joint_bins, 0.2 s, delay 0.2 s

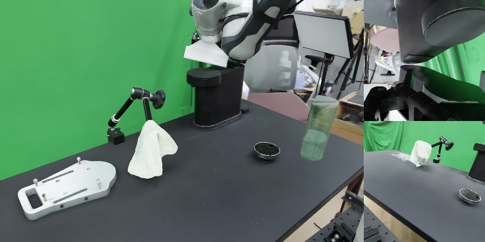R joints 11 17 -26 -111 -68 159 105, 715 -204 333, 54 -58 -61, 80 58 16, 83. Camera -80 487 596, 73 -51 -46, -57 -82 0

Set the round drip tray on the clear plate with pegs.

109 122 142 108 180 132 61 255
